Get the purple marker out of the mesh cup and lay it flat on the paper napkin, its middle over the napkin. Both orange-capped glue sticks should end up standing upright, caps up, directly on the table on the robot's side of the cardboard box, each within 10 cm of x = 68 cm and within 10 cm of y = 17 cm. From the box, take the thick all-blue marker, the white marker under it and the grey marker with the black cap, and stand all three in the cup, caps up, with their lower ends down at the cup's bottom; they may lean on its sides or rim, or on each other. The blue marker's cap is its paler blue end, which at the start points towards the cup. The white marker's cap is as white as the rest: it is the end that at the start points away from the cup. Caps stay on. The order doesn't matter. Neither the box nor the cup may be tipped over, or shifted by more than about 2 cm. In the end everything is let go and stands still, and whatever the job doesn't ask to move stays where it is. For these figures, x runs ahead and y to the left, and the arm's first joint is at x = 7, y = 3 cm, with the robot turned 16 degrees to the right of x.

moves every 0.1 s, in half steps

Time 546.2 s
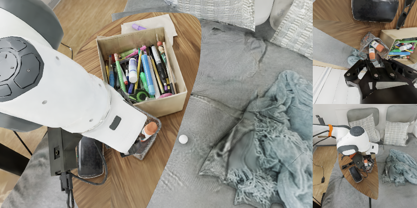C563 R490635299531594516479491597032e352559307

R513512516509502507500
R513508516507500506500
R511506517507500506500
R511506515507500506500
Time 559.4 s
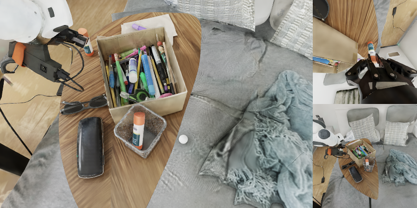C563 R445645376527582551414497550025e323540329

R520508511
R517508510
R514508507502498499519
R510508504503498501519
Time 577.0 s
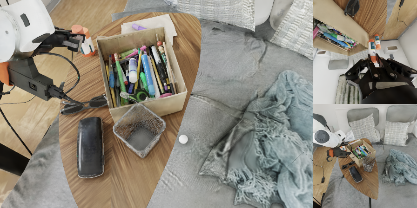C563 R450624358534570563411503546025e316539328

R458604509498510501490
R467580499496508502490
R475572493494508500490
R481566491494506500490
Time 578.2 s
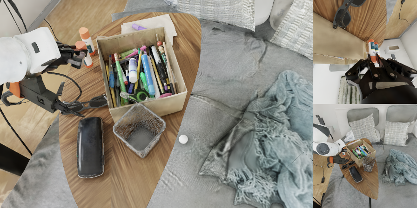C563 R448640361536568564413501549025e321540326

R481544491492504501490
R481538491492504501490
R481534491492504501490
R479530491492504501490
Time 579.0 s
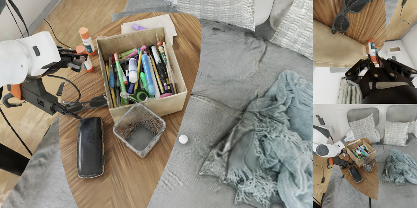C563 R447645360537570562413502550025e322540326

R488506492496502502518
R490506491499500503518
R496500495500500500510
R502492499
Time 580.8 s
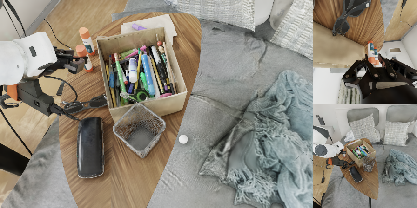C563 R445645359537570560413503550044e320540327

hold
hold
hold
hold
hold
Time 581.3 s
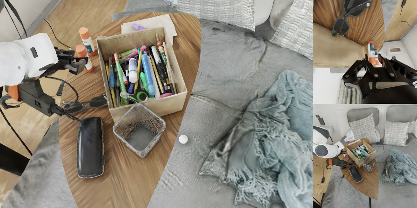C563 R446646359537570561413502550044e321540327

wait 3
R492476490
R487452479
R485432469500504506500
R485418463500510511500
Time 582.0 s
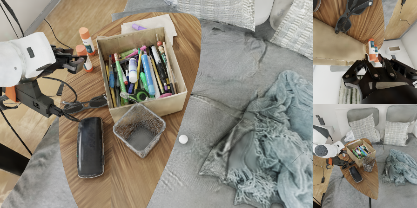C563 R446640357537569563413501550044e319539327

R491424467501520523500
R499432472502528532500
R507446480505534539500
R515456483507536543500
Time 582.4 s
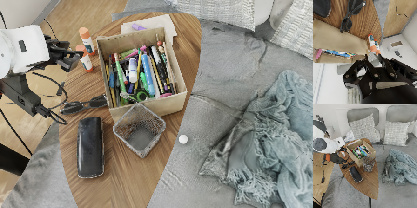C563 R447630354536571561421488560044e315538329

R521464483507538543500
R525468481507540543500
R532474482507540543500
R536480483510540544500
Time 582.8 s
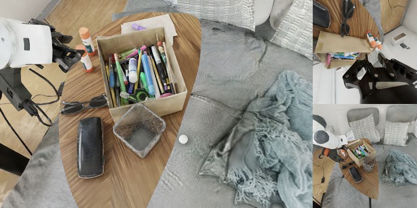C563 R450624351533575558437472572044e317539327

R542484480510542544483
R545488479509542542483
R547492478507542543487
R548494480507542543500
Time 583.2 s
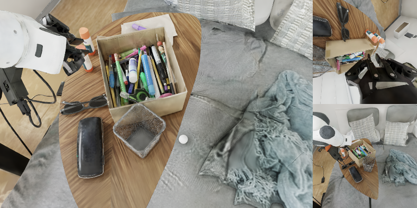C563 R456622348529578555459458581026e322540324

R551494481506542541500
R551496483506542541500
R554500484506544541500
R555502486505544539500
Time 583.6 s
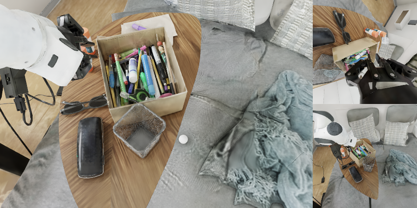C563 R462621345525581553485449585027e329543320

R557504487505544539500
R557504487504544540500
R557506487504546540500
R559506486503546538500
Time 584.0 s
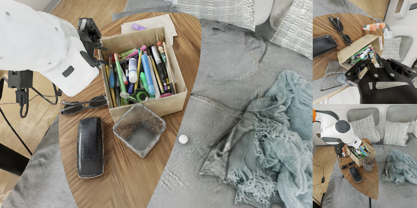C563 R469622342522583551512446583027e336546316

R559508486503546538500
R561510485500546537500
R561512485500546537500
R562514487500548537500
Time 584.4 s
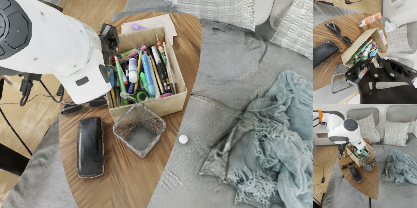C563 R475623339518585549535448578027e343551314

R562516487500548537500
R564518486498548536500
R563520485498548536500
R566522486497550534500
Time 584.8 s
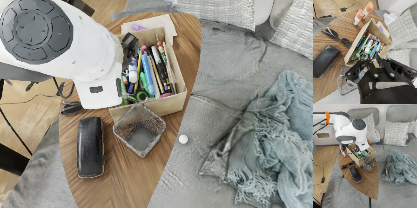C563 R481625336514587547559455566027e352557313

R564524486497550534500
R563528489497550534500
R560532492494550533500
R557536496494550533500
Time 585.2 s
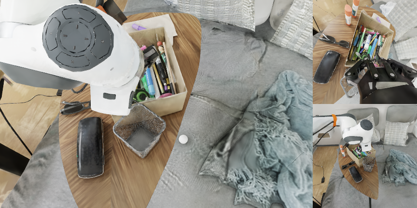C563 R489630333510589544581467548027e362567313

R547540504493546529500
R537540511493542525500
R530536514493536520500
R522528512494530518500
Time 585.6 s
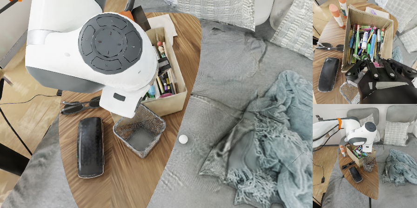C563 R493635334507590543591477535027e368575315

R515520511493524514500
R512516508492520512500
R510516509491520510500
R508516510493518509500
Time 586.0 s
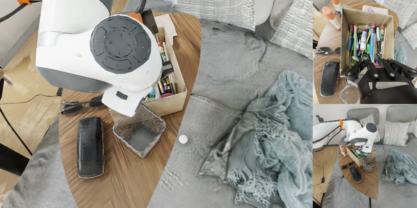C563 R494639335505591542595482526027e370578316

R508518510493518509500
R508512508492516508500
R509508505493512505500
R508502503493510503500
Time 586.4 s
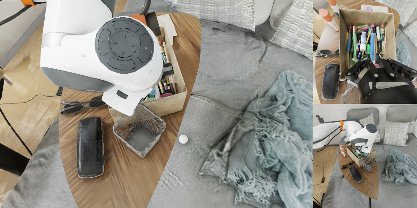C563 R494641336504591541596485523027e371579316

R510500502493508503500
R510500502493508503500
R508500503493508503500
R506502504494506502500
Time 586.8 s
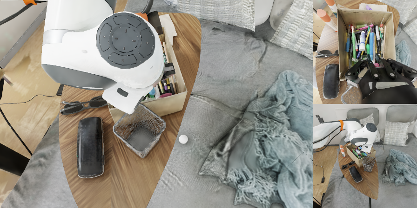C563 R495641336505592540597486521027e371579317

R503502503
hold
hold
hold
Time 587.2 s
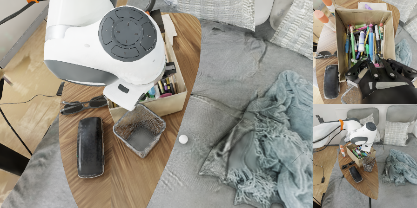C563 R495641337505592538597487520027e372580318

hold
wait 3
R499512509
R500526515502502499500
R501534519
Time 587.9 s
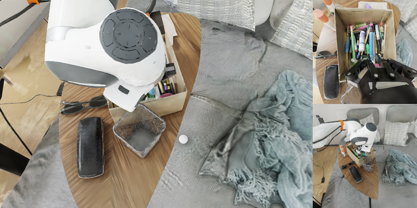C563 R495642337504592538597488520027e372580318

R503538523
R505534522
R507528521
R505518517
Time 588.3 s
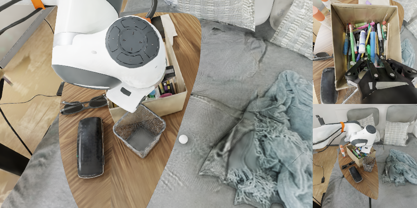C563 R495647338503592538597489520027e372581318

R505510513
R505506511
R506504508
R504504509
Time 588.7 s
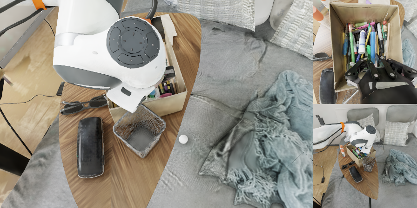C563 R495647339503592538597489520027e372581318

R504504509
R501502508501502497474
R499498507502502499474
R497494503502500499477
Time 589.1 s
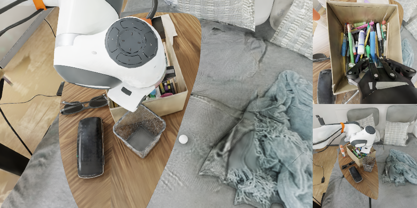C563 R496648339505592538597487519017e372580319

R495498504502500499484
R496498502502500499484
R496496502502500499484
R496496502
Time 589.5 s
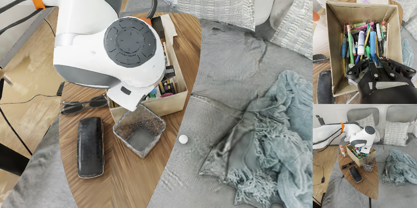C563 R496648340506592538597486519017e371580319

R497498499
R497498499
R497498499
R498484496
R499470492502498499490
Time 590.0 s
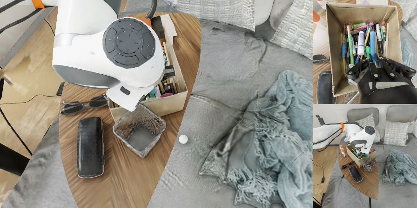C563 R496648340506592539597486518017e371579318

R498456490504500498490
R500446489506498498490
R497458493
R496474495
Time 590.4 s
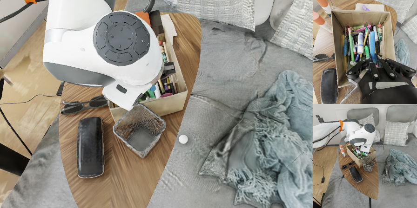C563 R496642338508591540597484517017e370577317

R497488499
hold
hold
hold
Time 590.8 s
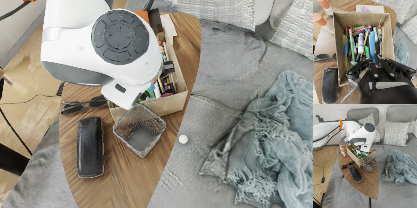C563 R495641339508591541597484517017e370577317

hold
R506498498
R508500499
R508502499
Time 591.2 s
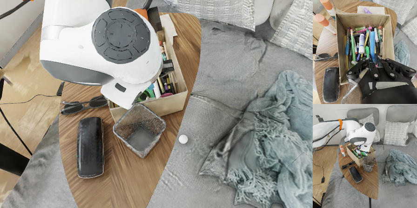C563 R495640338507591541597485518017e370577317

R508506499
R506506500
R503502501
hold
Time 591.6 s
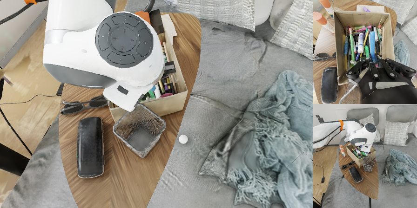C563 R496641338507591541597484518017e371579317

hold
R499496503
hold
hold
